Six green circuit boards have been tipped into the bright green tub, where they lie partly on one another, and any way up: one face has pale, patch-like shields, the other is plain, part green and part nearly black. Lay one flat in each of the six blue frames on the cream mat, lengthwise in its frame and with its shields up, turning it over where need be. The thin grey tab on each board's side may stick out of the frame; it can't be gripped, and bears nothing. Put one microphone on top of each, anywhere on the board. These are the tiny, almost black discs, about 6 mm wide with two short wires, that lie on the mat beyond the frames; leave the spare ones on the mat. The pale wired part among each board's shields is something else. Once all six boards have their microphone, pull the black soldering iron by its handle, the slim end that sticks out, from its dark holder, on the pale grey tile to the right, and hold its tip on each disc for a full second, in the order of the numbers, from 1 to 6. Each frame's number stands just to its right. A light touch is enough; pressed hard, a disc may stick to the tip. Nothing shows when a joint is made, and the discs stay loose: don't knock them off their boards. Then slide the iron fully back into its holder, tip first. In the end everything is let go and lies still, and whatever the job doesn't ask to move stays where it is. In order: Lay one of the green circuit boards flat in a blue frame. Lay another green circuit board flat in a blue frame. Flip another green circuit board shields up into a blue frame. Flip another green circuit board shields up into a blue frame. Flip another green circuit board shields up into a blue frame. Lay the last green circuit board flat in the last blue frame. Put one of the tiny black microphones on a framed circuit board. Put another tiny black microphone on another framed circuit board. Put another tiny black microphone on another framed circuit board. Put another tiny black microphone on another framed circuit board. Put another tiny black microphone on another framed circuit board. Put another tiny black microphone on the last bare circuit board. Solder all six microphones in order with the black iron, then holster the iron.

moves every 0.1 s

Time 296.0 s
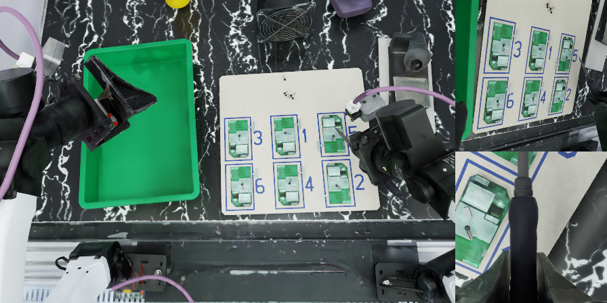C572 R551697302475585546587499549017 L449654315544561566571431516087

R499495502
R500498500
hold
R501501498
R501501498
R501501498
R501501498
R501501498
R501501498
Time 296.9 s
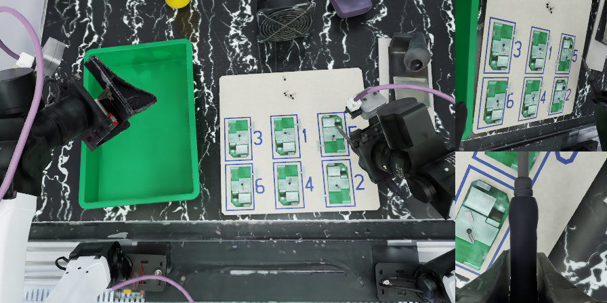C572 R550696303475585547587499549017 L449654315544561566571431516087

R501501498
hold
hold
hold
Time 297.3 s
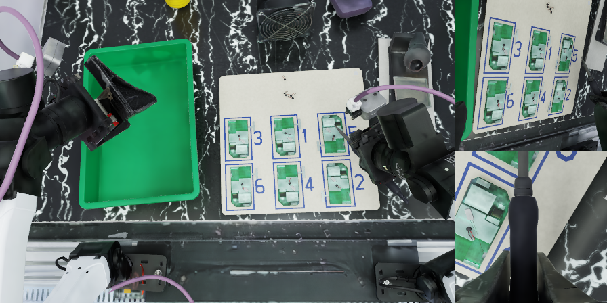C572 R550696302475585546587499549017 L449654315544561566571431516087

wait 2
R500505499498500500490
R500509499497500499490
R501511498495500498490
R501514497494500498490
R501515497494500497490
R501514497494500498490
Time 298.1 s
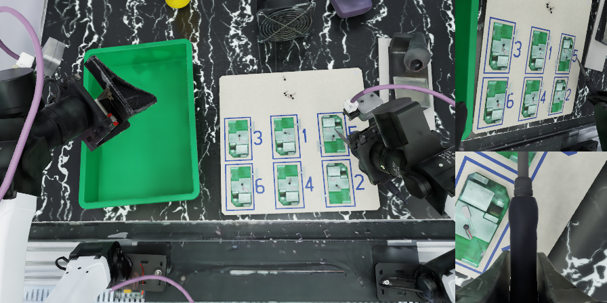C572 R551699302477587543587499549017 L449654315544561566571431516087

R501513497495500498490
R501510498496500498490
R501507498497500499490
R501506499
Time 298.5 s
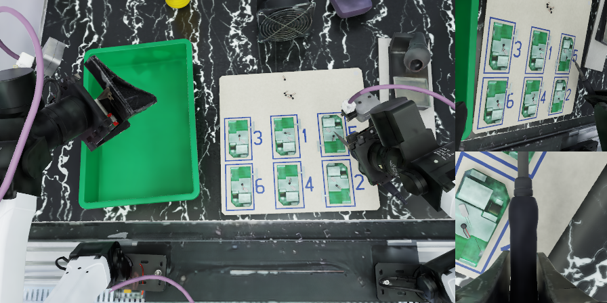C572 R551701301478589541587499549017 L449654315544561566571431516087

R501505499
R500505499
R500505499
R500504499
R500503500
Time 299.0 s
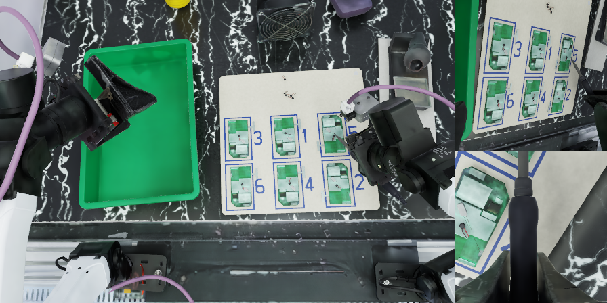C572 R551702301479590539587499549017 L449654315544561566571431516087

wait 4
R500502500500499500490
R501503500499498499490
R501506499498498498490
R501508498497499498490
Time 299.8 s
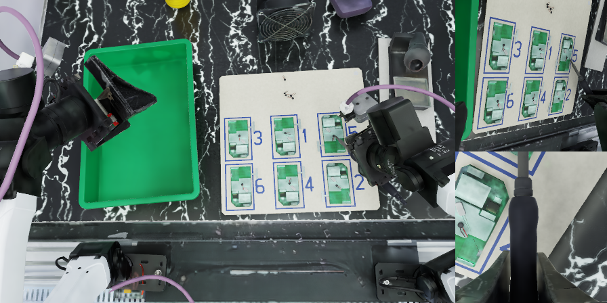C572 R551703301479591537587500549017 L449654315544561566571431516087

R501506499
R500503499
hold
hold
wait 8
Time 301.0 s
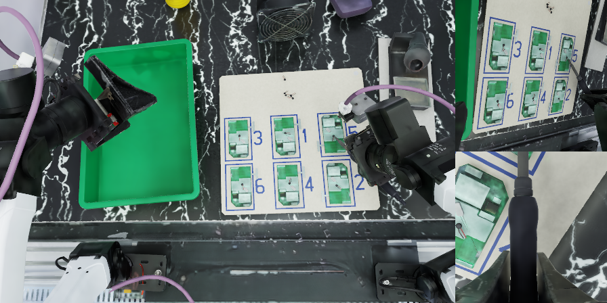C572 R551704301480591536587500549017 L449654315544561566571431516087

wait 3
R500488502505500502490
R499475505511500505490
R488461500511500505490
R478451493508500505490
R467465484502500503490
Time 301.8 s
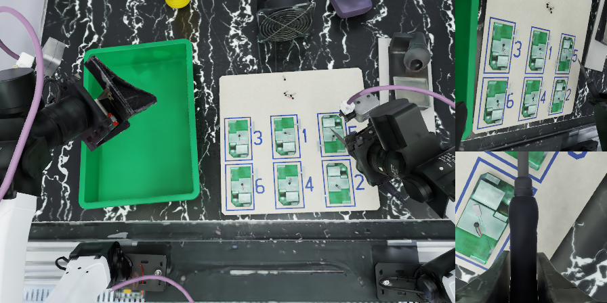C572 R547695301474586544585499552017 L449654315544561566571431516087

R462477480498502503490
R463490477497505503490
R478496484497507501490
R477494487498508502490
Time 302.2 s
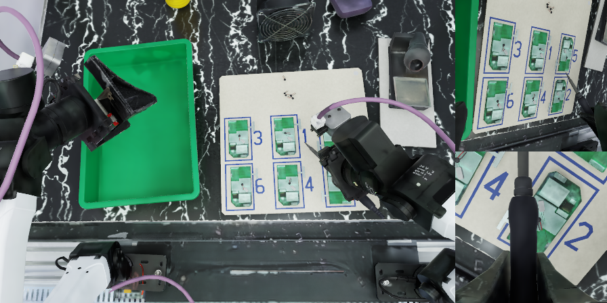C572 R535693293471587540583502556017 L449654315544561566571431516087

R472491489500508503490
R464490486500507503490
R471491490500506503490
R472491492501508504490
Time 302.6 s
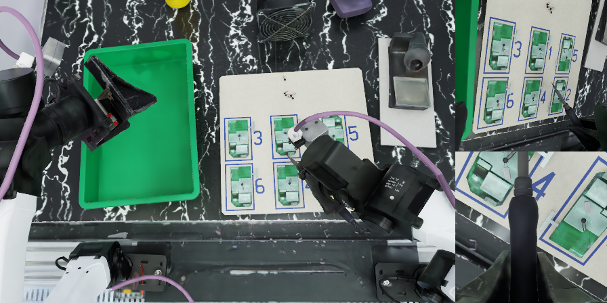C572 R526693287470588538583504555017 L449654315544561566571431516087

R470491492501508504490
R462490488501507504490
R468489491501506504490
R468489493502507505490
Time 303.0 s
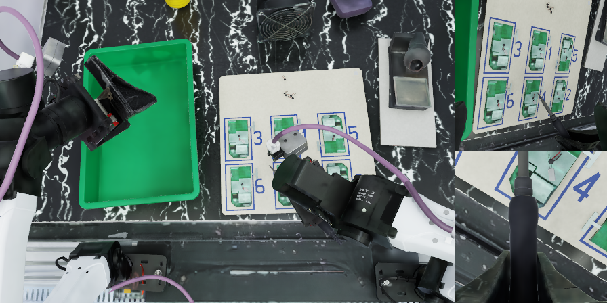C572 R517693282470588536584506555017 L449654315544561566571431516087

R469489494502508505490
R465490492502507505490
R466490491502505505490
R473493495502506504490
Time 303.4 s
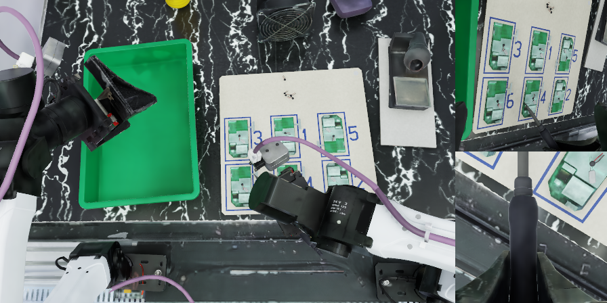C572 R509694277470588536584508553017 L449654315544561566571431516087

R478495499502506503490
R480496500502506502490
R482496501502505502490
R484494501503504503490
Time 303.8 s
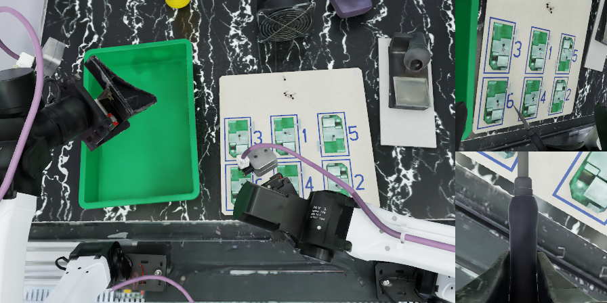C572 R504696275471589535585507552017 L449654315544561566571431516087

R486493502503504503490
R486493502503504502490
R485494502503504502490
R486494502503504502490
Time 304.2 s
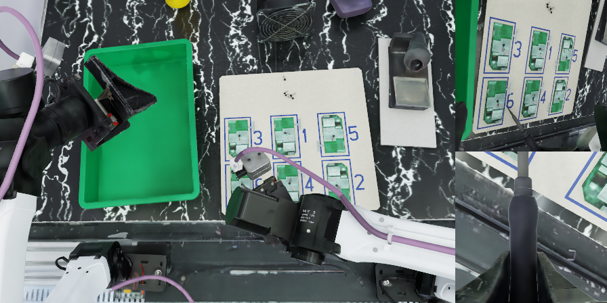C572 R502697274472589535586507551017 L449654315544561566571431516087

R490493503503503502490
R492491505503503503490
R493490506503503503490
R493489506503503503490
R493489506503503503490
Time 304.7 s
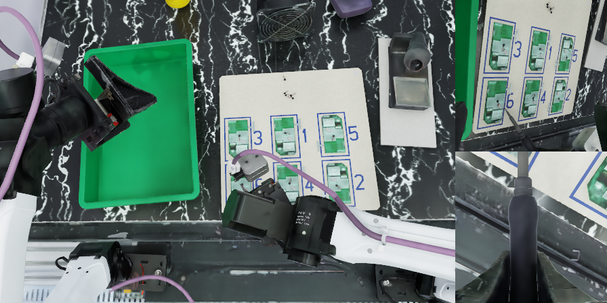C572 R501697274472590535586507551017 L449654315544561566571431516087

R493489506503503503490
R495491505503503502490
R499496503502502501490
hold
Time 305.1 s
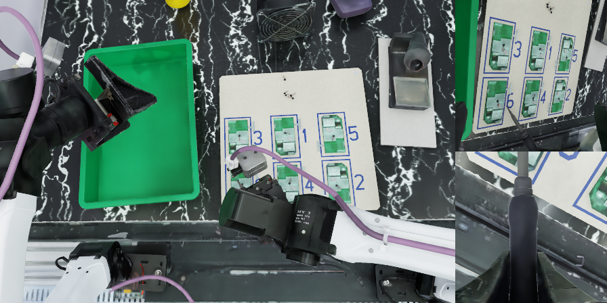C572 R499695275471588538587508549017 L449654315544561566571431516087

hold
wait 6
R502505498499500498490
R502509498499500496490
R503512498498500495490
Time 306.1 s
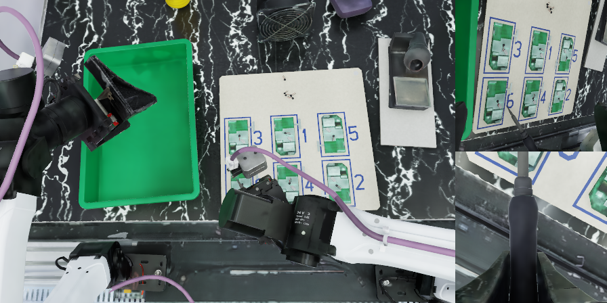C572 R499695275471588538587507549017 L449654315544561566571431516087

R503515498498500495490
R504516498498500494490
R504515498498500495490
R504516498498500494490
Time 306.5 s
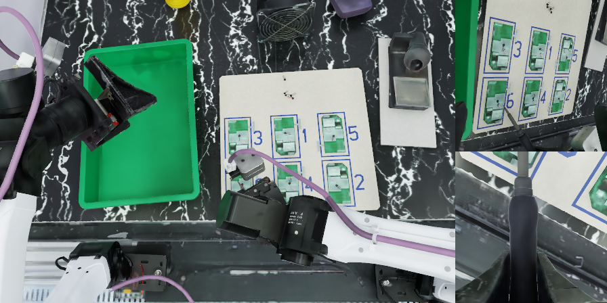C572 R500698275474589537587505549017 L449654315544561566571431516087

R504514498498500495490
R503511498499500496490
R503508498499500497490
R503506499
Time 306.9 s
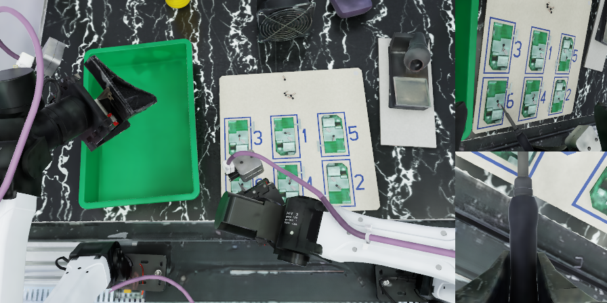C572 R500700274476590536587504549017 L449654315544561566571431516087

R503506499
R503506500
R503506500
R503505500
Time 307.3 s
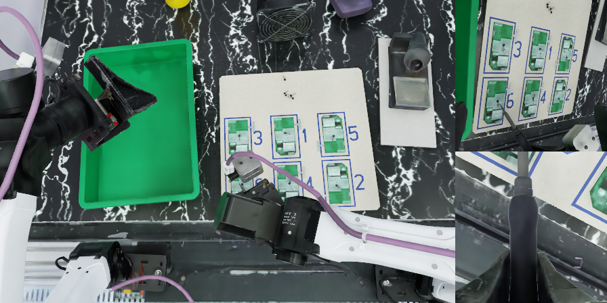C572 R500701274477590536587503549017 L449654315544561566571431516087

R502503500
R502501500
R502501500
R502501500
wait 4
R501503499499502500490
R500505499498504500490
R501508499498504499490
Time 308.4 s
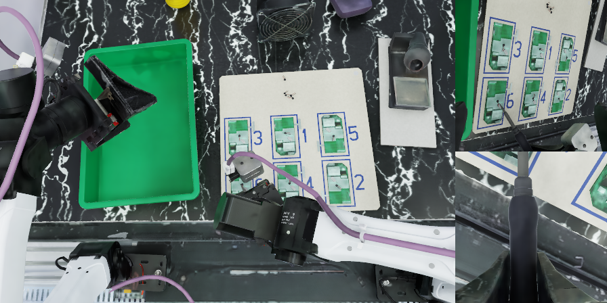C572 R500702274478591536588503548017 L449654315544561566571431516087

R502510498498503498490
R502507498
R501504499
R501502499
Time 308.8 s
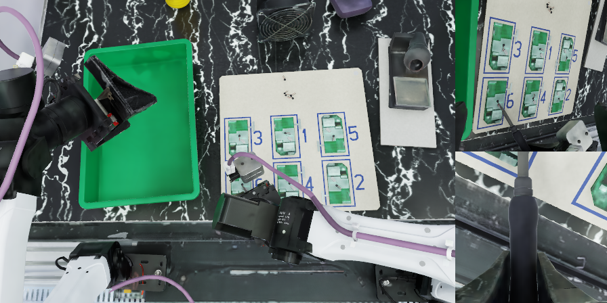C572 R500703274480591535589502546017 L449654315544561566571431516087

R501502499
R501502499
R501502500
R501502500
R501502499
R501502499
R501502499
R501502499
R501502499
R501502499
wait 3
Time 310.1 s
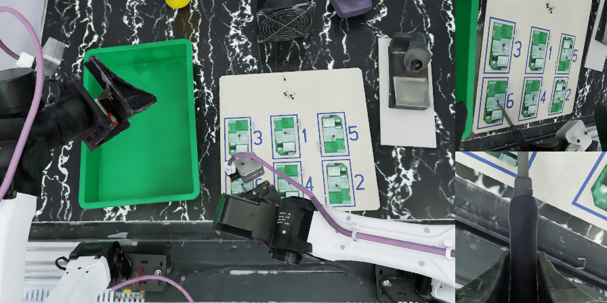C572 R500704274480591535589502546017 L449654315544561566571431516087

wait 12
R498486500501500503490
R496471501503500508490
R508466509504503507490
R519461518506507507490
R524463523507509506490
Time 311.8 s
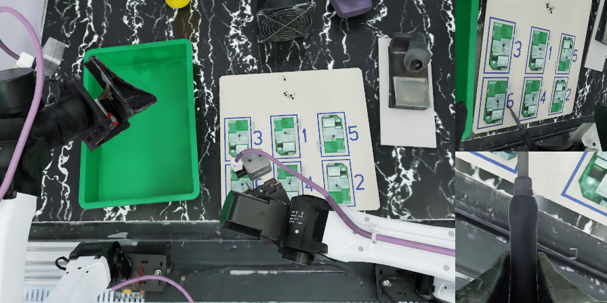C572 R504698275478590537590504543017 L449654315544561566571431516087

R531473529508512504490
R534481530509513502490
R537486532510514502490
R527486527510511502490
